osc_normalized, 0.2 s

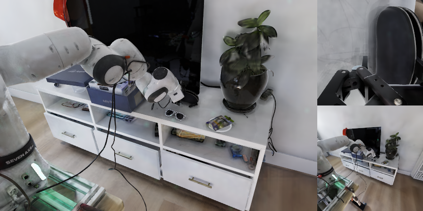R 831 -174 43, 68 -2 -73, 73 -3 68, 68. Camera -187 -624 700, 72 44 -54, 48 -87 -7

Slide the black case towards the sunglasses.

[0.000, 0.000, 0.000, 0.000, 0.000, 0.000, -0.55]
